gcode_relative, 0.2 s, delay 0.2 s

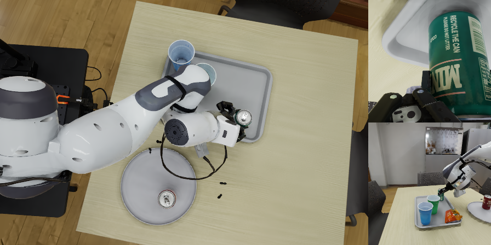R 764 54 77, 62 29 -72, -42 91 1, 58. Camera 575 -156 985, -1 20 -98, 100 7 1

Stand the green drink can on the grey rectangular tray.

G91 G1 X-0.1 Y0.7 Z0.3 A0.0 B0.0 C0.0 S17.8
